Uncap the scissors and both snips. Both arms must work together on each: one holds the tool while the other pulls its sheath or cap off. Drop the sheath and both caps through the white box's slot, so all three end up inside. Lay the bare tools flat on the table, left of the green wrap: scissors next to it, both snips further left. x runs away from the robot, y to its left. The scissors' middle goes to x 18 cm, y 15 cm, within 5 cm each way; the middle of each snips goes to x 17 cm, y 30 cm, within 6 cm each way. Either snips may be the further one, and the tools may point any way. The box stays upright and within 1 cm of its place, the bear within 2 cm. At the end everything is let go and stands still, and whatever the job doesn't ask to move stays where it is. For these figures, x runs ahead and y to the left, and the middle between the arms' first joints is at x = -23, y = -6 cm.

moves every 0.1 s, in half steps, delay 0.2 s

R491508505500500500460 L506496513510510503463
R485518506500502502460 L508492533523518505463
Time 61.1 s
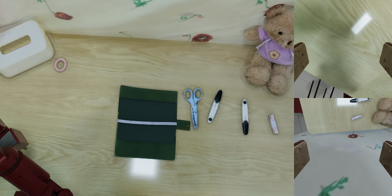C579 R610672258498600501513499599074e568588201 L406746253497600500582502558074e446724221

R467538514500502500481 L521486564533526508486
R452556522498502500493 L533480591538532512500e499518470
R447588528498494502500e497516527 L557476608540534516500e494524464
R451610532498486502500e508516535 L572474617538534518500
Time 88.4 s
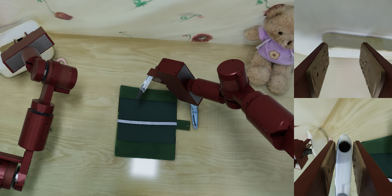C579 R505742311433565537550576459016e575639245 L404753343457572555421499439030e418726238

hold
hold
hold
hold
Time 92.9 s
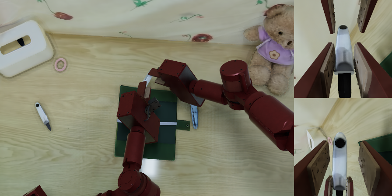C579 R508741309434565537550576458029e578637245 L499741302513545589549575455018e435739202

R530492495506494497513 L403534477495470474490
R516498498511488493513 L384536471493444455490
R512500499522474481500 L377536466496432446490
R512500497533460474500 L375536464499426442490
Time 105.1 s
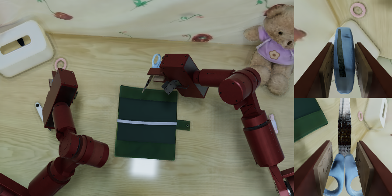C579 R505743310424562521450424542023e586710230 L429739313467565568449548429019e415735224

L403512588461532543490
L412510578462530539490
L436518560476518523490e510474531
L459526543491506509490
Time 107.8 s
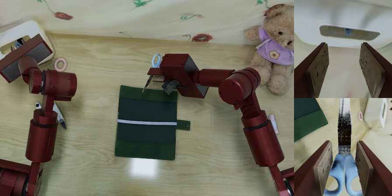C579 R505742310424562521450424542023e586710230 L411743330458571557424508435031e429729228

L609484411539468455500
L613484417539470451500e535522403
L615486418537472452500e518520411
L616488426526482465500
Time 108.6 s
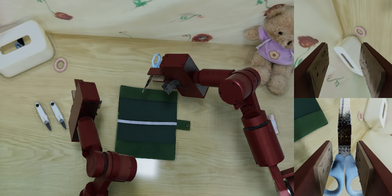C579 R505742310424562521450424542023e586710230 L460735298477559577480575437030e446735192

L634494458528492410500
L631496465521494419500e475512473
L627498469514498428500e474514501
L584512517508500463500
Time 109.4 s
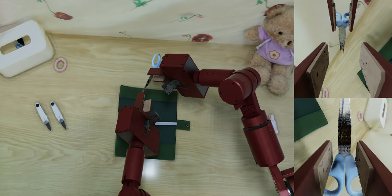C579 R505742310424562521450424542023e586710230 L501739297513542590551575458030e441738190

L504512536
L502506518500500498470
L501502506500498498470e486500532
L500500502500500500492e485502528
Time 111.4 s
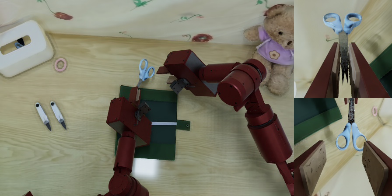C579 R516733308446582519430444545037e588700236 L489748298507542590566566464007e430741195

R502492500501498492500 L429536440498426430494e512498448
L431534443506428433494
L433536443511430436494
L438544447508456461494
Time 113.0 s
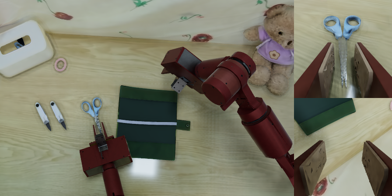C579 R518731307457589517423454544037e587692241 L463772276473547584595499531019e425743175

Re513490505 L512432466e511498493
L514424462e515496494
L514424464
L509444475
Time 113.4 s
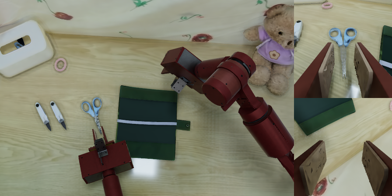C579 R518731307457589517423454544037e588691241 L465759270473547584595500531019e427742173

L506466481
L503486492
L502496498e499502512
Le498504514
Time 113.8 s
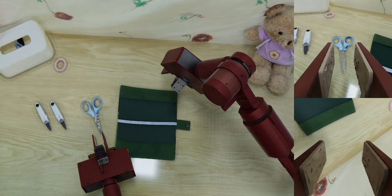C579 R517731307457589517423454544037e588691241 L467750266473547584595499531019e429741171

hold
hold
hold
hold
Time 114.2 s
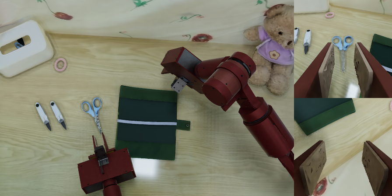C579 R517731307457589517423454544037e589691241 L466751266473547584595500531019e429741172

hold
hold
hold
hold
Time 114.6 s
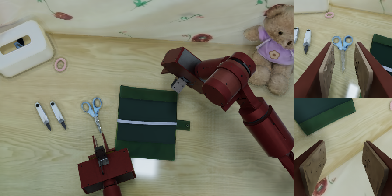C579 R517731307457589517423454544037e589691241 L466751266473547584595499531019e429742172

hold
hold
hold
hold
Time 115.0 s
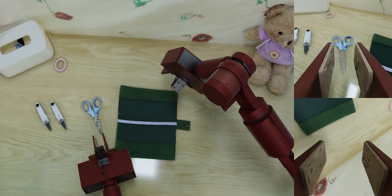C579 R517731307457589517423454544037e589691241 L466751266473547584595499531019e429742172

hold
hold
hold
hold
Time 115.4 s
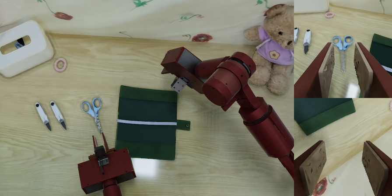C579 R517731307457589517423454544037e589691241 L466751266473547584595499531019e429742172

done
